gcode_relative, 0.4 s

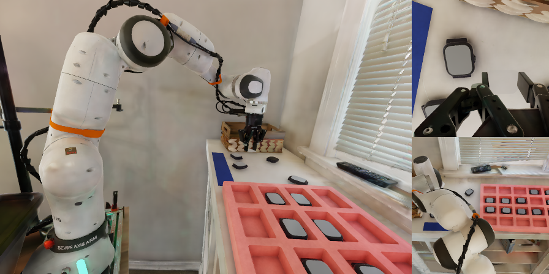R 635 111 52, 1 0 -100, 100 -3 1, 42. Camera 150 -474 286, 39 89 -26, 92 -38 7

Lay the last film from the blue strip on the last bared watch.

G91 G1 X39.0 Y-23.3 Z0.1 A0.1 B0.1 C3.9 S2.5
